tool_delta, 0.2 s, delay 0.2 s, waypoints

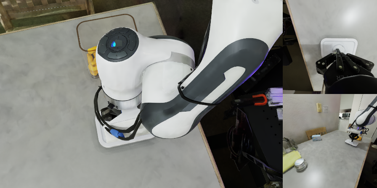R -33 764 301, 2 100 0, -97 1 -23, 0. Camera 819, 0 90 44, 100 0 0

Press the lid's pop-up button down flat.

R500505506499500499501
